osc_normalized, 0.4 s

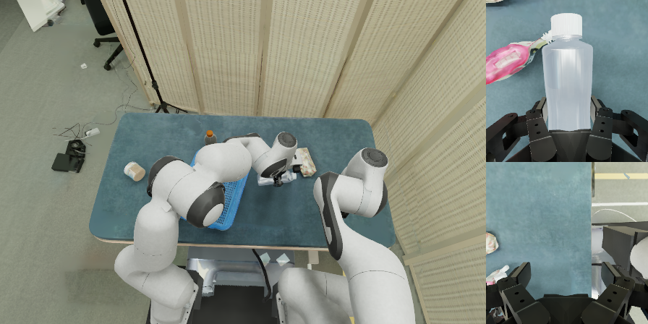R 307 -332 295, -1 0 -100, -100 -1 1, 85. L 477 -125 105, 2 2 -100, -97 -23 -3, 49. Camera -88 -5 1255, 48 2 -88, 8 -100 2

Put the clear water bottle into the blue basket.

[0.000, 0.000, 0.000, 0.000, 0.000, 0.000, -1.00, 0.007, 0.057, 0.074, 0.005, 0.001, -0.008, 0.78]
